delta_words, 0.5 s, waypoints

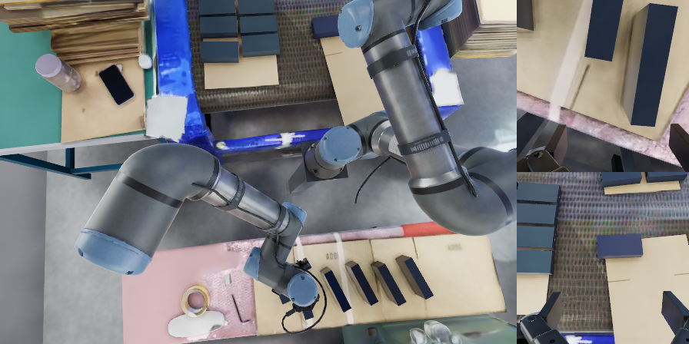R 274 617 616, -5 88 47, 99 -1 11, 87. L 103 1017 -176, -2 100 -2, -88 -3 -48, 87. Camera 1171, 0 98 17, 100 0 0

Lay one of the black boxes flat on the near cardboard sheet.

L left 25 down 38 near 45 tipaway 1 cw 6 tipright 1
